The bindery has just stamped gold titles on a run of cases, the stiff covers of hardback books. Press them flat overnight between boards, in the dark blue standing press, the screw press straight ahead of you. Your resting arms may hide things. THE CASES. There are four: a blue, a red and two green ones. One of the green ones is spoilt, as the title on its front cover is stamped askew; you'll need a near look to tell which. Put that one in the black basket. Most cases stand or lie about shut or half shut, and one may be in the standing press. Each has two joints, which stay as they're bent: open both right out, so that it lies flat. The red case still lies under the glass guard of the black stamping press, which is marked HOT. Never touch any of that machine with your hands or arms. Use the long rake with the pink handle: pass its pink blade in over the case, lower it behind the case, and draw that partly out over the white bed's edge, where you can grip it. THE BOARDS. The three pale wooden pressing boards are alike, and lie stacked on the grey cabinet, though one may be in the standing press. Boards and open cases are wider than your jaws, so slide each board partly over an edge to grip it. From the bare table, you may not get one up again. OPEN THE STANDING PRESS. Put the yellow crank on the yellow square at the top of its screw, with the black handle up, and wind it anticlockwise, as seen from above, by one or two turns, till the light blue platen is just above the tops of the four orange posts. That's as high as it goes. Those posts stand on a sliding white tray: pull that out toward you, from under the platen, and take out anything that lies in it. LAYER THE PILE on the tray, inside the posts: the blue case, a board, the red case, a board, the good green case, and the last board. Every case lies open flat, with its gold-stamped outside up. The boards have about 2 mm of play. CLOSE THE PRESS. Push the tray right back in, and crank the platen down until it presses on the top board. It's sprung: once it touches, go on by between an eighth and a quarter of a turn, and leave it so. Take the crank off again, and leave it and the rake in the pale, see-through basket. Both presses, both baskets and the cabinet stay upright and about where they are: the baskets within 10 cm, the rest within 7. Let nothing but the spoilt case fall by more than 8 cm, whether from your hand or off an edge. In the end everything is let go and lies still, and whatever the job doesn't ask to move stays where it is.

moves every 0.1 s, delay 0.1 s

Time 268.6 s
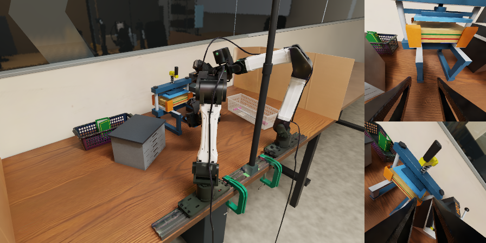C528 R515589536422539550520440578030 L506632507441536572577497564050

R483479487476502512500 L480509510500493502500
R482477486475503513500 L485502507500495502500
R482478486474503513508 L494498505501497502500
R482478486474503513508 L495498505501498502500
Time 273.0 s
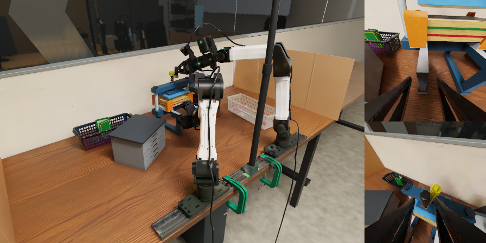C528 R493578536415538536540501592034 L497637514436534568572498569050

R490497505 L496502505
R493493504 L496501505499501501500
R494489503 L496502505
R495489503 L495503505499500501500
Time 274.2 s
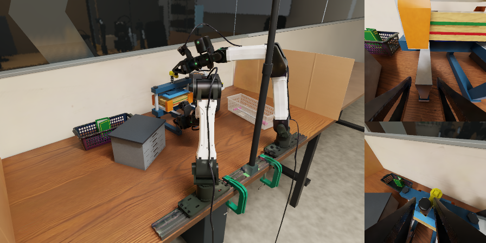C528 R490578538415537537541501591032 L493639517435535567571499570050

hold
R500501500500499500468 L500499500500500500460
R500501500500499500468 L500499500500500500460
R500501500500499499483 L500499500500500500471
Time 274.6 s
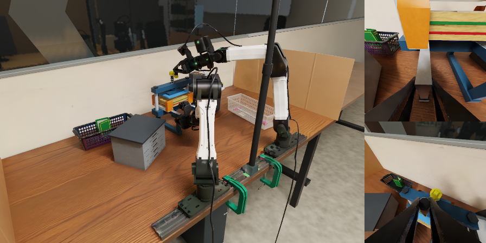C528 R490578538415537538541501591018 L493639517435535567572500570023

R500501500500499499483 L500499500500500500483
R500501500500500500483 L500499500500500500483
L500499500500500500483
R492501493
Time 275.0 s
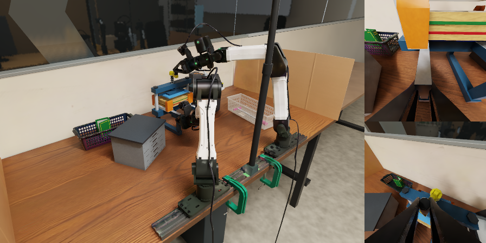C528 R490578538415537538541501591018 L493639517435535567572500570018

R484502485
R478502486
R478502490
R480502498
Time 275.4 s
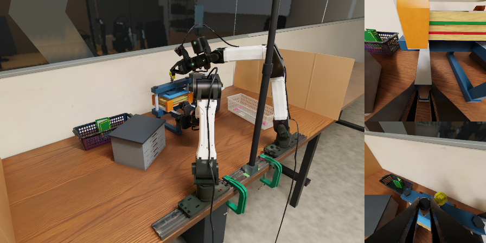C528 R486578536416537539542499591018 L493639517435535567572500570018

R483502505
R485502510
R486502515
R488502520
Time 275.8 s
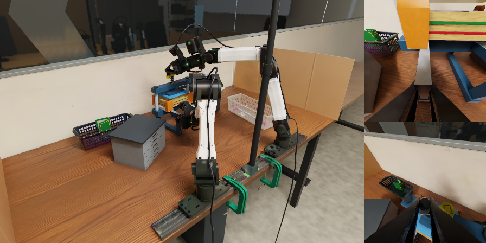C528 R479578537415537538541499591018 L493639517435535567572500570018

R490503524
R494503528
R496504531
R500505533
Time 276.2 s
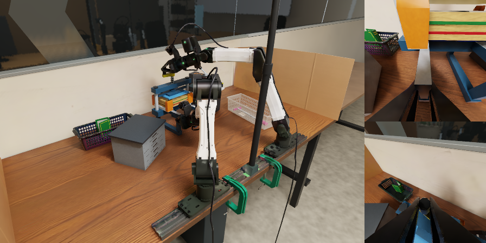C528 R475578542414536536539502592018 L493639517435535567572500570018

R502506535
R506506535
R509507536501502498490
R511507533501502498490
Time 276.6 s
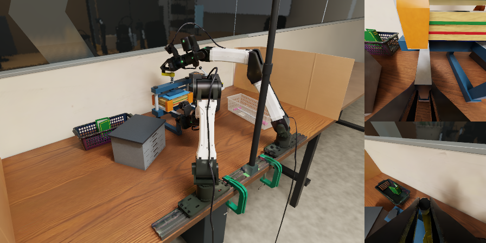C528 R474578550414536535539502592018 L493639517435535567572500570018

R513507531501502498490
R514507527
R515507527502502498490
R518507526502503498490
